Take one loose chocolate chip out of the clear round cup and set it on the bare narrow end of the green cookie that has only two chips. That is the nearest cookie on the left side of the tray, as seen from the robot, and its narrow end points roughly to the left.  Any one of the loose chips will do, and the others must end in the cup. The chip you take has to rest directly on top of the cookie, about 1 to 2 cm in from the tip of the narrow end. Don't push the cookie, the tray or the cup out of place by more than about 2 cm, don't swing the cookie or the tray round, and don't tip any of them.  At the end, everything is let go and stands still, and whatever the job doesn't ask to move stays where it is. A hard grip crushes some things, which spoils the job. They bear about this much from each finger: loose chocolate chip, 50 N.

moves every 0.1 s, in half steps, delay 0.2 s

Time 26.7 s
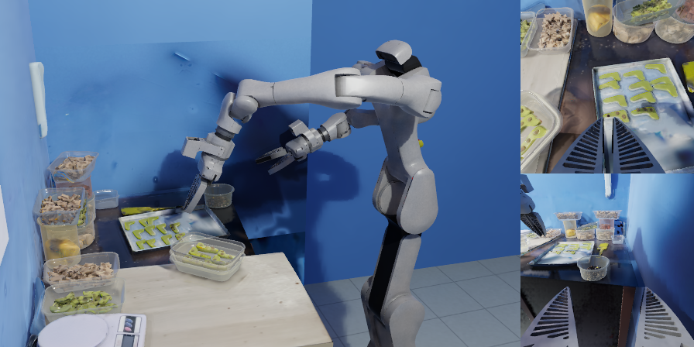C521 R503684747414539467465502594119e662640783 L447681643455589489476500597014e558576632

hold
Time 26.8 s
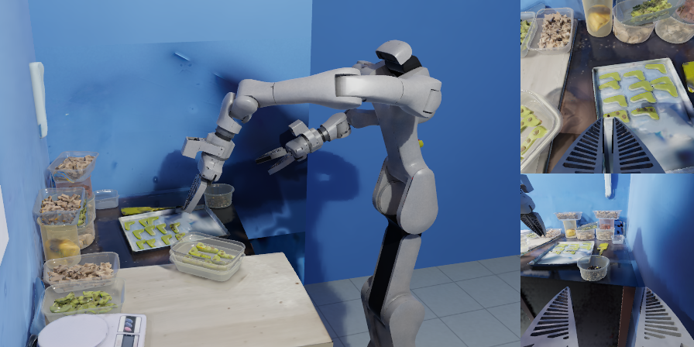C521 R503684747414539467465502594119e662640783 L447681643455589489476500597014e558576632

done
